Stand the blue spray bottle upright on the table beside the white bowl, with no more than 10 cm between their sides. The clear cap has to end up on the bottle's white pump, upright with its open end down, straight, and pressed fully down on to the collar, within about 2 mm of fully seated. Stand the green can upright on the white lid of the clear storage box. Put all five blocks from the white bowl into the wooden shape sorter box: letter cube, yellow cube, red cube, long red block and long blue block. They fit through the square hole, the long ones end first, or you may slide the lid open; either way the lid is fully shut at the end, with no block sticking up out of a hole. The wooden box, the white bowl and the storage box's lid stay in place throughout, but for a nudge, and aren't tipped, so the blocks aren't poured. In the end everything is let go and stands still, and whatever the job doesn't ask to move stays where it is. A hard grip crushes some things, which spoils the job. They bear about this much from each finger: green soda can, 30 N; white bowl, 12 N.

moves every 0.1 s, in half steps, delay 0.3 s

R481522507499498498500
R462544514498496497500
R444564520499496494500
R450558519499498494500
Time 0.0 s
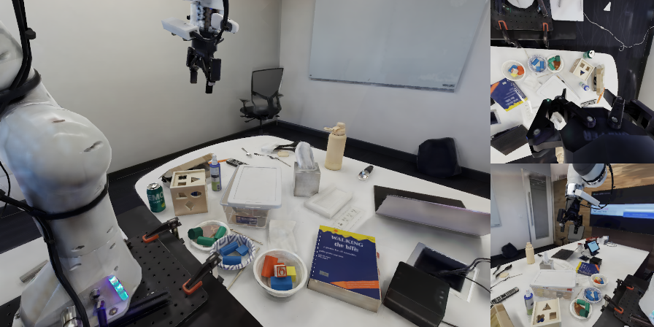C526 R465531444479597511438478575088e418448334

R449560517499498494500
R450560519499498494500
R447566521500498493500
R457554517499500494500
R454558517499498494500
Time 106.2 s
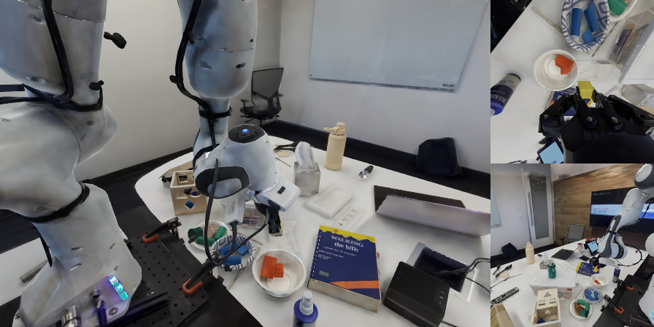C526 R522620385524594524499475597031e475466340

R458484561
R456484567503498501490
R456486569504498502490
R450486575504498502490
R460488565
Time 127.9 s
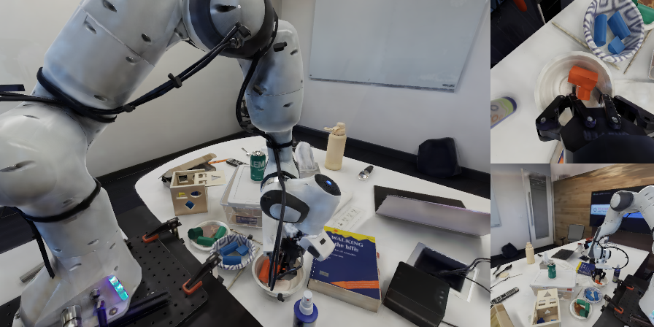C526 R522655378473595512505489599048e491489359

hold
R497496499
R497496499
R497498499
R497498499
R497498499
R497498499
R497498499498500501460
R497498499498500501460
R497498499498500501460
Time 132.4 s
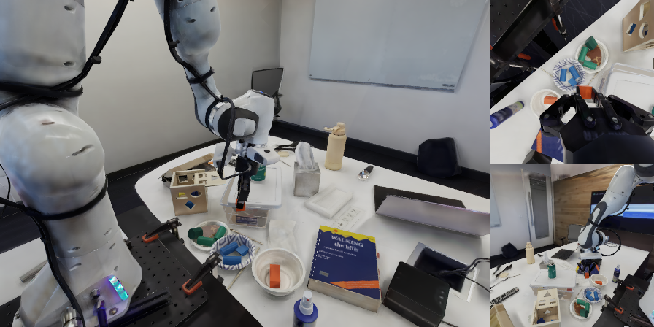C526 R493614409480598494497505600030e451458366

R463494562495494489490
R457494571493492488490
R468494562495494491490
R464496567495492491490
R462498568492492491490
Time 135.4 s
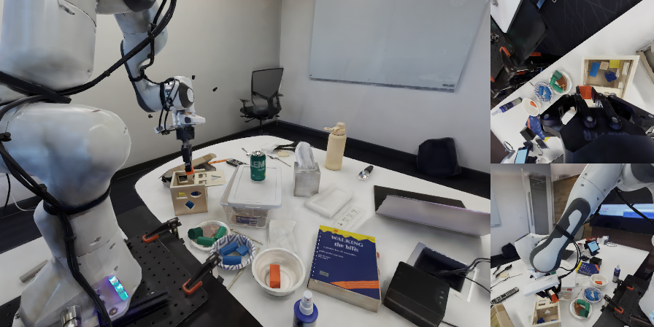C526 R442611462503594467487533594030e431470393

R499514524
R501514521
R503514520
R504512518
R504512518
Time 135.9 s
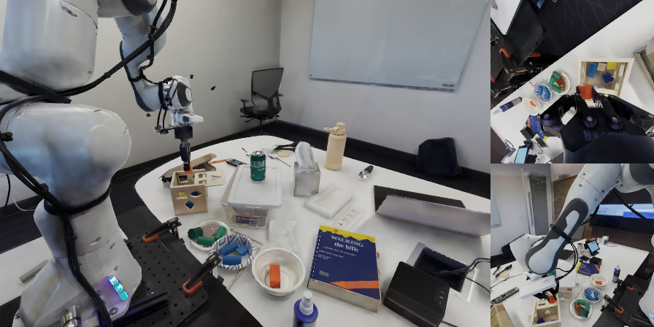C526 R440610464504594466487534593030e430471394

R502510515
R502508511
R501506506
hold
hold
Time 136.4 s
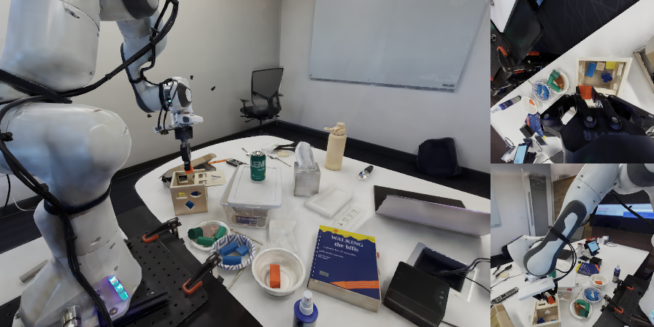C526 R440612466505594466486534593030e431473396

R501496497
R499496498
R498496497
R498496497
R498496497
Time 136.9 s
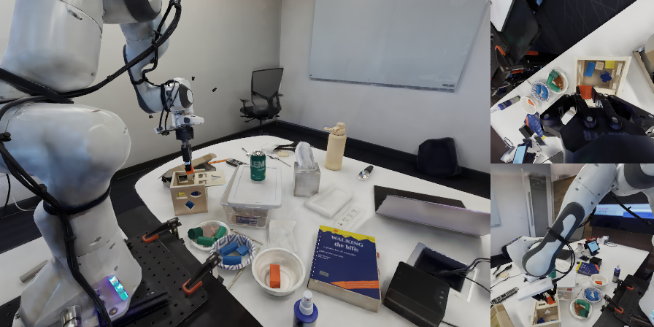C526 R441613466505594466486534593030e431474396

R501496497
R501496497
R501496497
R494504506515500502490
R488512515528500504490
R482518520542500507490
R477520516547500508490
R478534511546500509490
R479548508543502509490
R484568501530502507490
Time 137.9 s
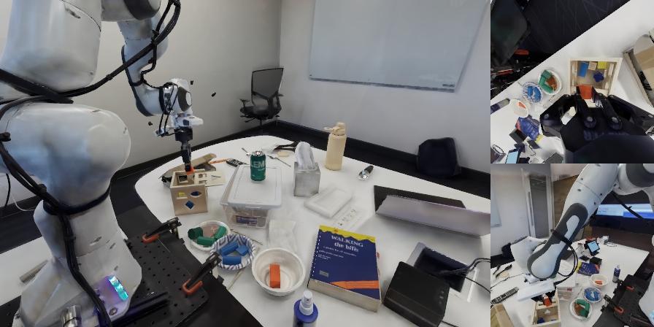C526 R439615470504597478485522596030e431473395

R491580496518502506490
R496584498509502504490
R500566504507502503490
R505560509506502501490
R508552514
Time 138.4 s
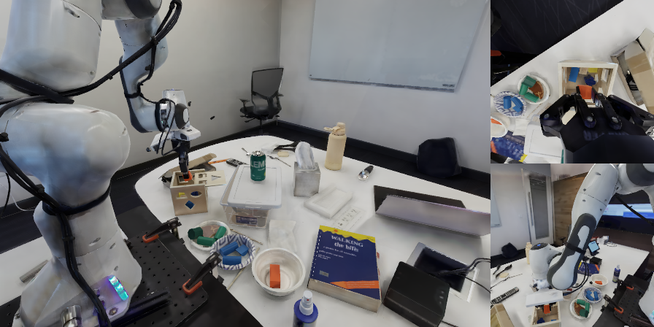C526 R436624471501600497483503599029e432473395

R509548515
R510544517
R509542515
R509538515
R509536515
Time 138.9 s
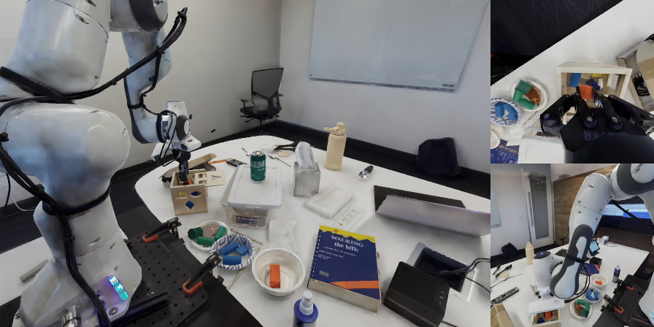C526 R435633470499600498484502599029e433478400

R509534515
R510534513
R510530513
R510524513
R510518513
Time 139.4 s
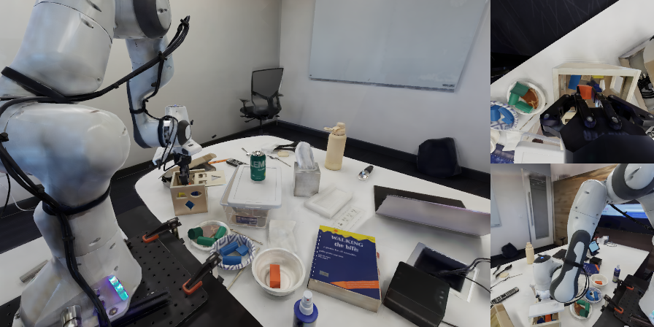C526 R435637470499600498484502599029e434481402

R508514514
R508514514
R506512510
R503510505
R502506503
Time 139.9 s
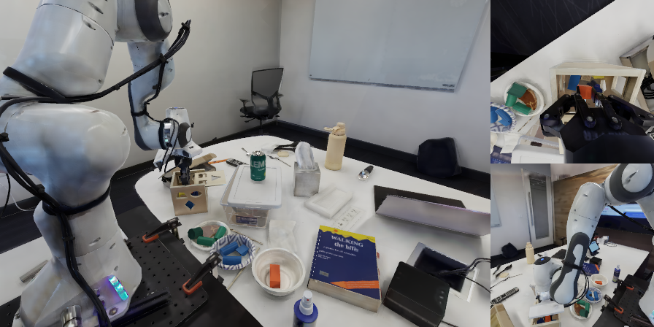C526 R435639471499600499484501599029e434482403

hold
hold
hold
hold
R498498497
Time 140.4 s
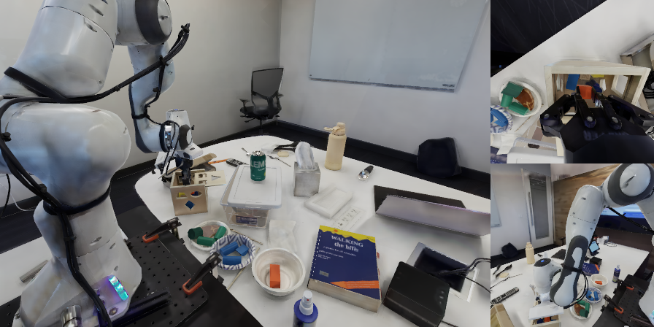C526 R436641472500600500484500599029e433484405

R498498497
R498498497
R498498497
R498498497
R498498497
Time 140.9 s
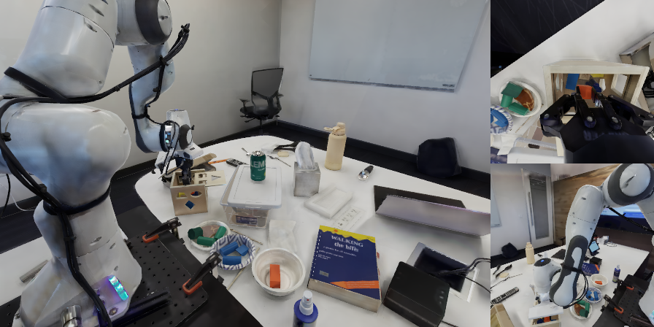C526 R436641472500600500484500599029e433484405

R498498497500500500514
R498498497500500500508
R498498497500500500508
hold
R501498497
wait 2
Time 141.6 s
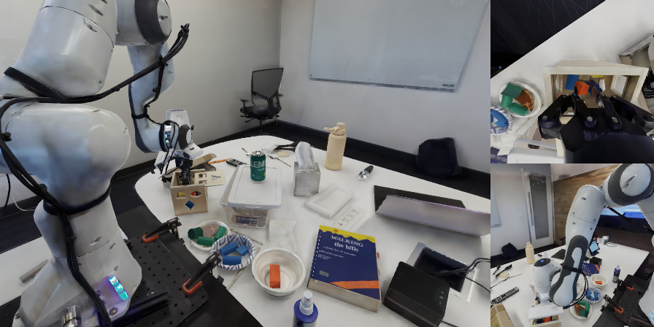C526 R436641472500600500484500599038e433484404

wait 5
R502450499
R502402499
R502360496
R503334489
R521346457496486500511
R542370427494472501511
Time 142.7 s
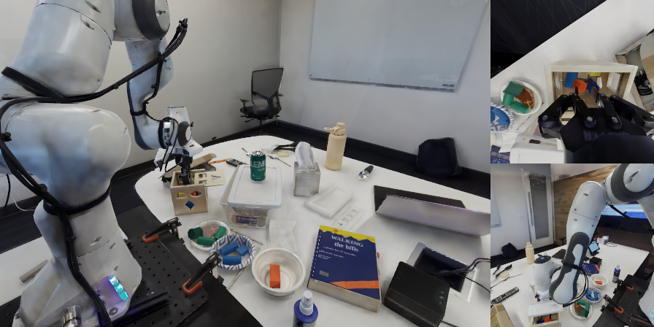C526 R436635473500600501485499599037e433480401

R559422405495464503508
R568462400495462503500
R562490406497464502500
R556502416498462501500
R554502424500460500500
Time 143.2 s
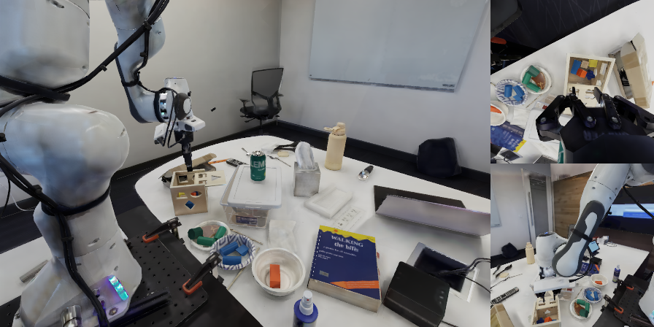C526 R441612469501600502475499597048e432465386

R553500433500462500500
R555498433500460500500
R558496434502460499500
R557496439502462499500
R560496437502460499500
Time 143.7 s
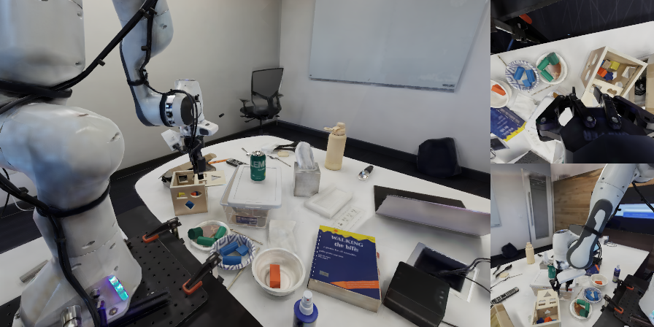C526 R454612451500600499451501587048e437460377

R561496435502458499500
R558496441502460499500
R558496438503460498500
R561496439503460498500
R556496442503460498500
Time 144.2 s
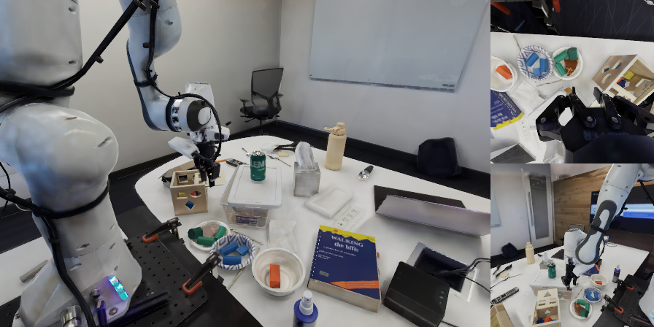C526 R465613437499600499432500573048e441458372

R559496440502460499500
R562496441502458499500
R562496443502460499500
R563498442503462498500
R564500440503464498500
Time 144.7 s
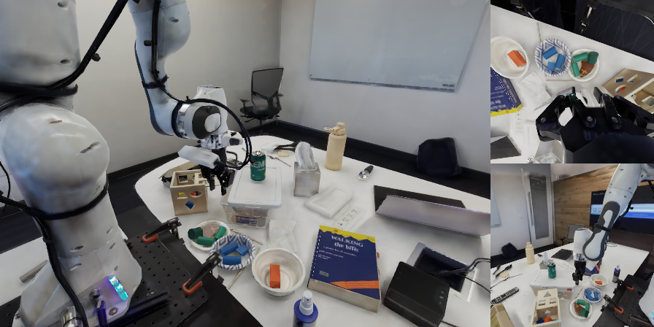C526 R476613425499600499417500555048e445456366

R566502439503464498500
R551500457501472497500
R553504456501474497500
R555506457501474497500
R567512445501472497500
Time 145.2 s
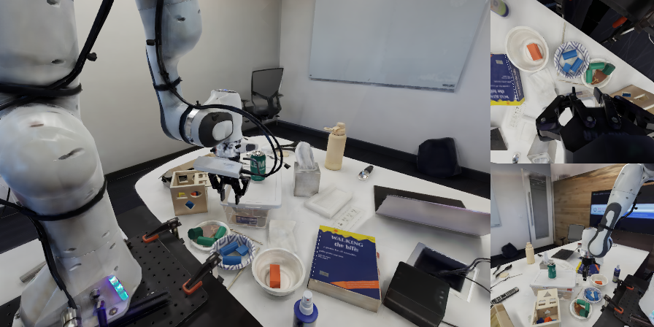C526 R487614411499600499407499536048e448456361

R561512453501478497500
R563518450501480497500
R565526449501480497500
R570532443502478499500
R559532454502484499500
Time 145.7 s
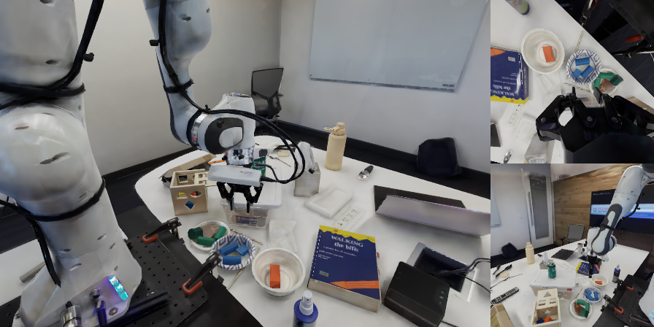C526 R495615401499600499403499523048e452456358

R563536454502486499500
R568540454501486497500
R574544452501486497500
R568540461499488498500
R563540466500492500500
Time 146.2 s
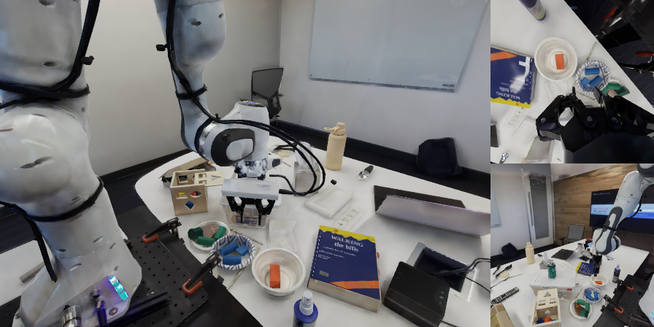C526 R503618390499600500401499515048e457457355

R559538473500494500500
R555536478502494499500
R551534480502494499500
R547532485
R542528488
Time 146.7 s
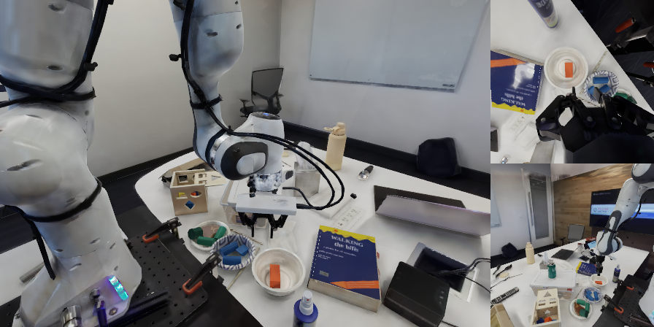C526 R511623381499600500401499511048e464460353

R540526492
R536524494
R536524494
R537524491
R534522493
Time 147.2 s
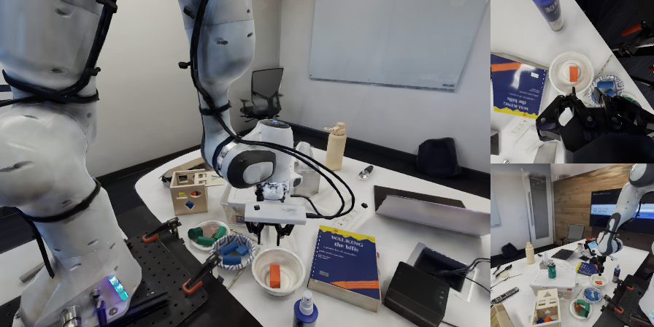C526 R515626377499600500401499510048e468463352

R531518497
R527516502
R525514503
R524514504
R524514504
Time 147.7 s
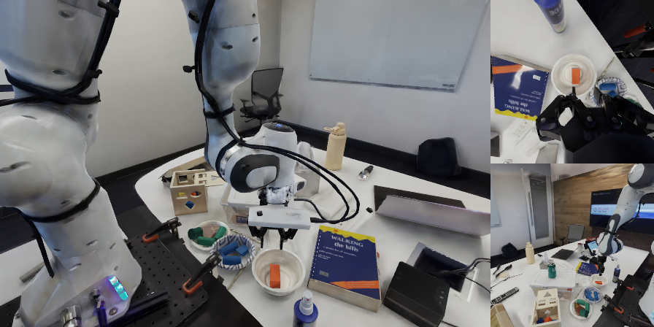C526 R517627376499600500401499510048e470464351

R521514504
R514512503
R507508503
R500502504
R496498505
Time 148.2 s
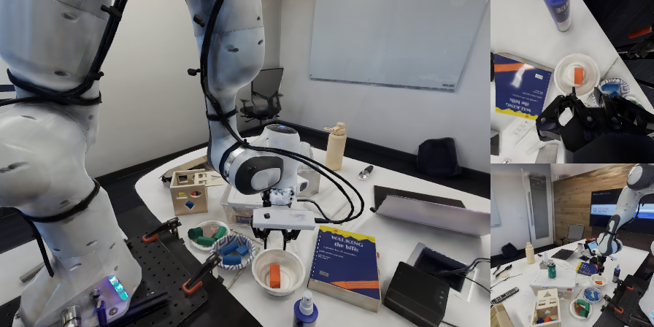C526 R519628376500600500400500508048e472465351

R496494505
R496494505
R497494502
R497494499
R497494499
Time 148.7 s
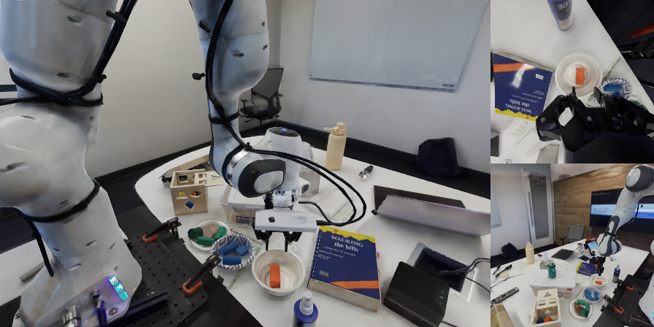C526 R520630376499600500400499509048e474467351

R497494499
R497494499
R499494498
R498524492
R495554484
R494568483
R495592480
R497602483
R503588489
R509584495
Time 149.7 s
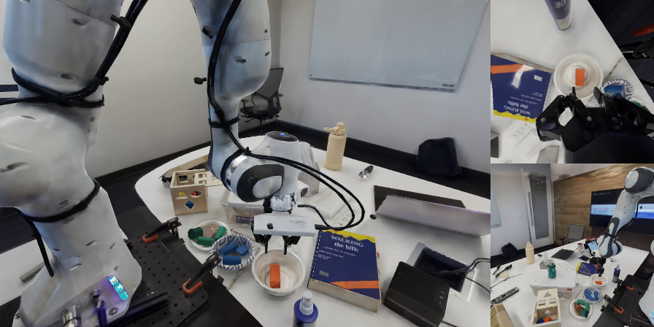C526 R520632375500600501400500509048e475468352

R512576497
R512570497
R512556497
R511552495
R511548495
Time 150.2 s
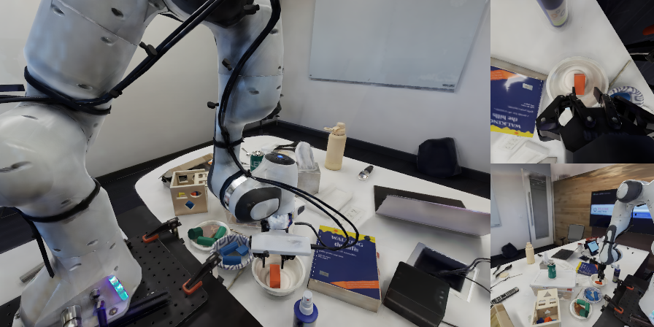C526 R518645374499600501400499509048e484478355

R509544495
R507544493
R507544493
R507542493
R507542493
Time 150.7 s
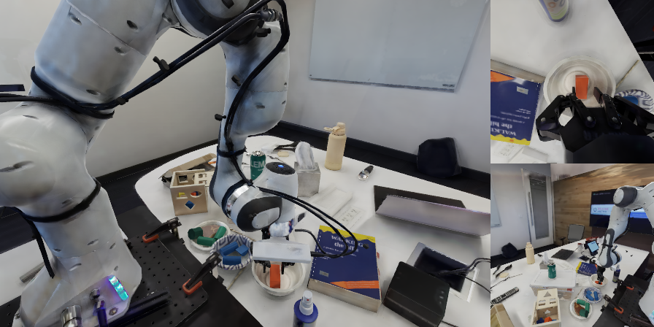C526 R518650374499600502400499509048e488483357

R506536494
R506530494
R506526494
R507522493
R506520491
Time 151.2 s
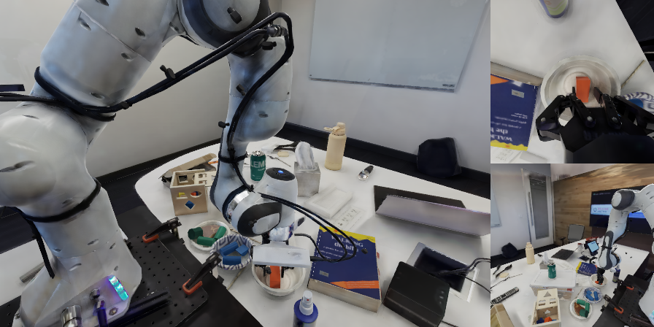C526 R518654374499600502400499509048e490486358

R505518492
R502514496
R502508499
hold
hold
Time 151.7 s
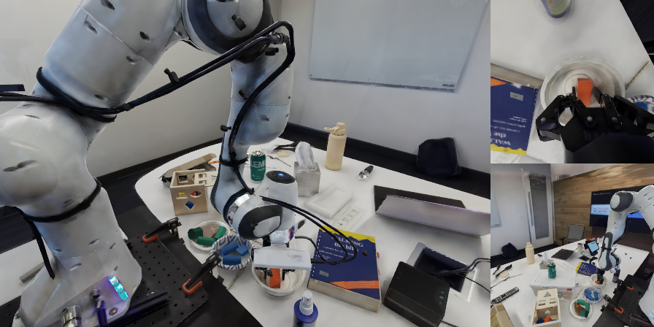C526 R519656373499600500400499509048e490489359

R500496500
R499496498
R497496499
R497496499
R497496499
R497496499
R497496499
R497496499
R497496499500502500460
R497496499500502500460
R497496499500502500460
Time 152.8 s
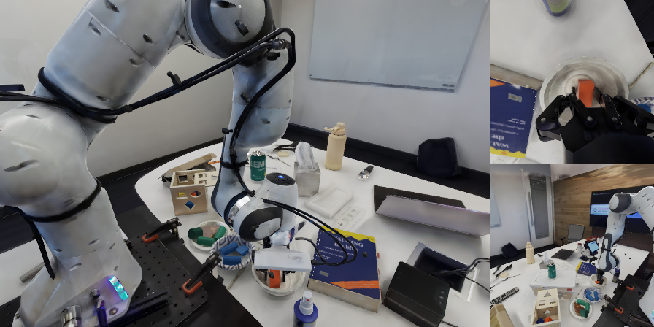C526 R519657373500600500400500509048e491490360

R497496499500500500465
R497496499500500500469
R499496498500500500469
R500496500500500500469
hold
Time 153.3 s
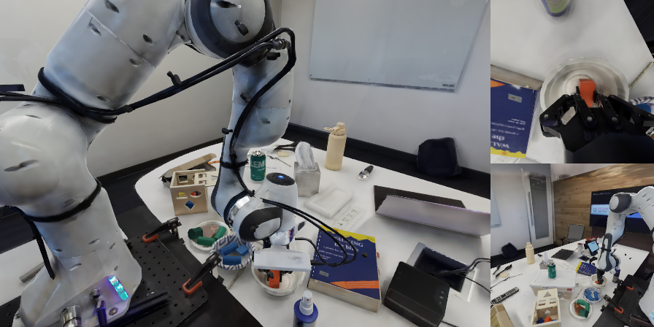C526 R519657373500600500400500509031e491490360

hold
hold
hold
R500458500
R500416500
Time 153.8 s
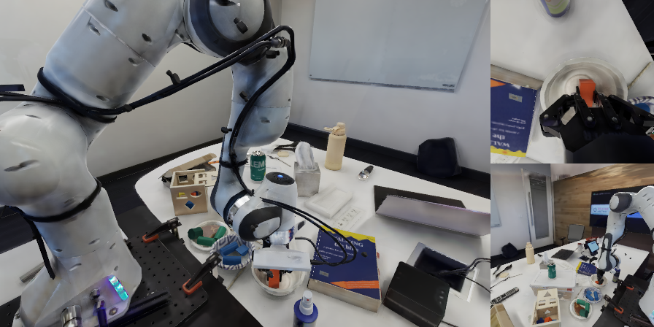C526 R519657373500600500400500509031e491489360

R494372506
R485342509
R471330522499502503490
R458328531500506504490
R437348550501512506490
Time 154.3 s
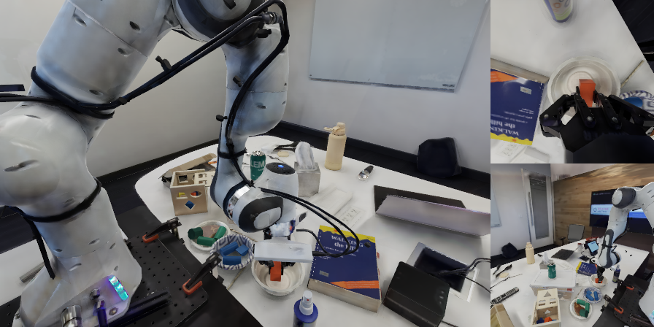C526 R520648374501600500400501509031e485481358

R424366568502520508490
R419406575502524508490
R422438576504524510490
R428462574504524510490
R447480556502520508490
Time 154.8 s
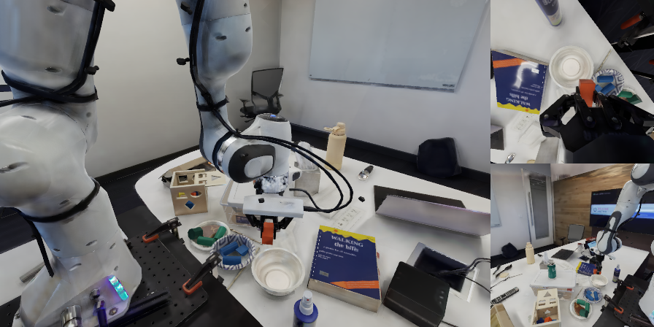C526 R513621383499600502401499515031e465461351

R451488561502520508490
R449492566504522510490
R442492578505524509490
R452494567504518507490
R450494571504520507490
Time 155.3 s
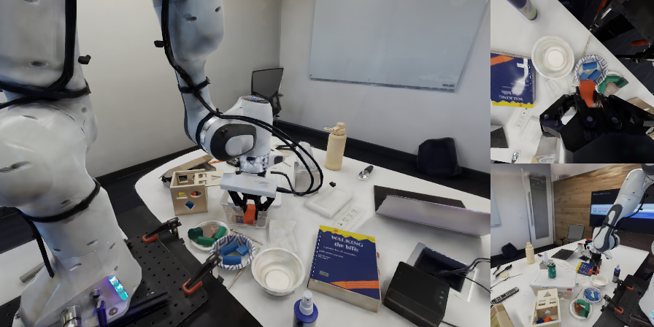C526 R502615395496600504404495527031e455456353

R449494574505522509490
R442494582505526509490
R454494570504520507490
R454494575504520507490
R453494580507522507490
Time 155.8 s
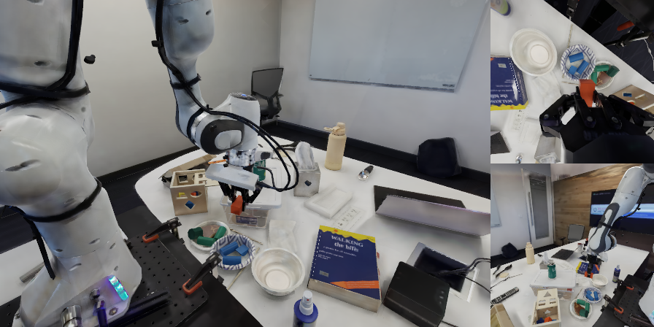C526 R492615406493600507408491538031e453456356

R448494591508526509490
R458496580507520507490
R456498585507520507490
R454502589509524506490
R446502599510526508490
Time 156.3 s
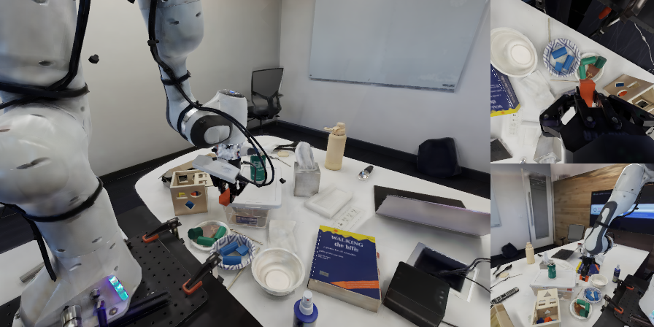C526 R483614416491599509414487549031e451456359

R453506585508522509490
R451506589508522509490
R450508591508524509490
R442508601509526511490
R451508589508520509490
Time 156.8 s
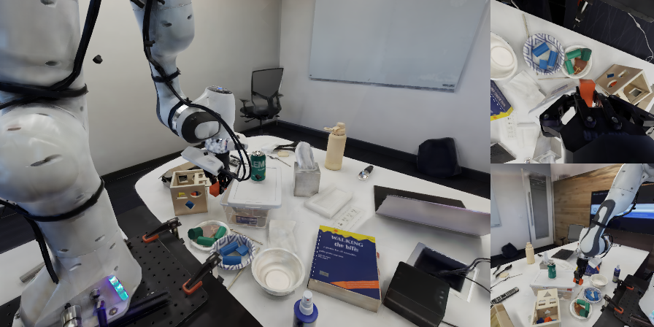C526 R474612428490599513420484558031e449456363

R448508591507522512490
R447508593507524512490
R440508600507526512490
R450510587506520510490
R446510587506522510490
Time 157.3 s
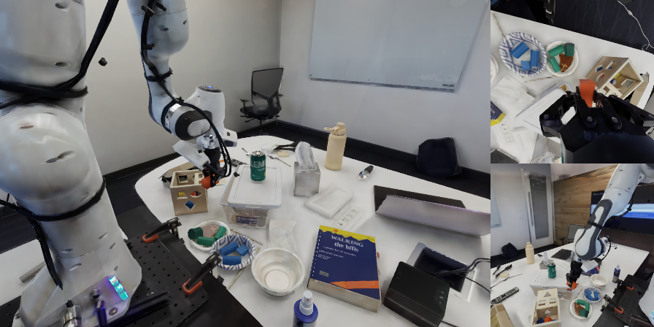C526 R465612439489598517428480567031e448458367

R447510589506524510490
R444510596507526512490
R454512582506522510490
R452514583506522510490
R450514587506524510490
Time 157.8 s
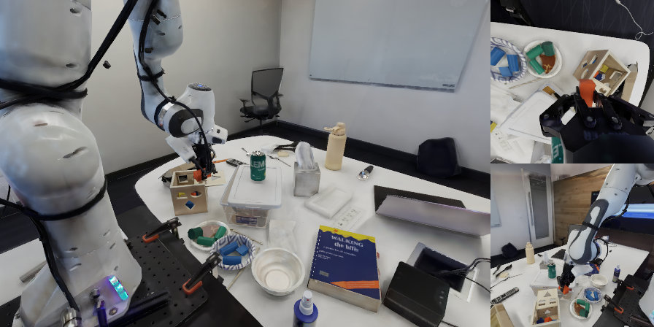C526 R456611452488597522438476574031e446459372

R446514592506526510490
R451514581504522510490
R455516577504518510490
R464516567502518508490
R469516561502516508490
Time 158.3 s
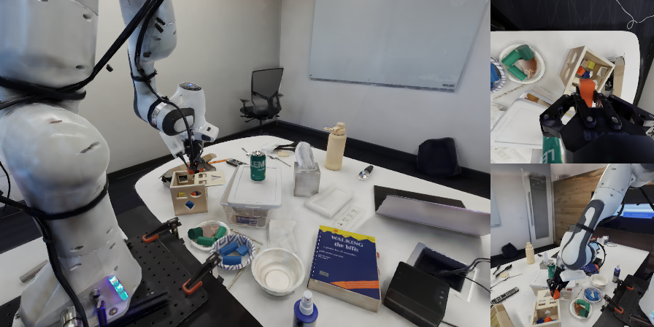C526 R447610464487596526448471580031e444462378

R473516556502514508490
R475516551502512508490
R479518546503512505490
R482518539503510505490
R481518538501510506490
